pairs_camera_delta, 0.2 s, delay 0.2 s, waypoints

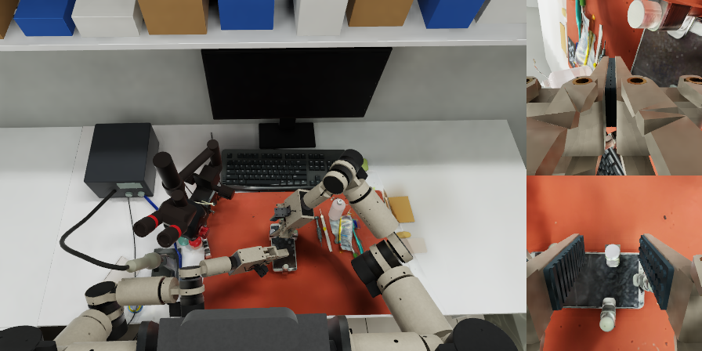R 35 154 1133, -43 44 79, -7 -89 46, 39. L 60 234 1127, 77 -1 63, -51 57 64, 0. Camera 1190, 1 -46 -89

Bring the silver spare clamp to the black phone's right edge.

R: position x=+0 y=-2 z=-4 rotation rx=+0.1 ry=-0.3 rz=+0.6 grip=+4 | L: position x=+0 y=+0 z=-1 rotation rx=-0.2 ry=-0.1 rz=-0.1 grip=+1
